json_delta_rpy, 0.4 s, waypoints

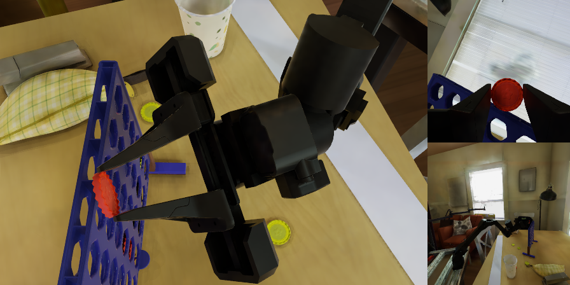R 626 108 265, 91 -17 38, -33 -86 39, 29. Camera 645 225 532, -30 -34 -89, -75 67 0

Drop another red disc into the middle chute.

{"arm": {"position": {"x": 7.1, "y": -7.0, "z": 2.8}, "rotation": {"roll": -2.1, "pitch": -3.7, "yaw": -2.3}, "grip": 0.29}}
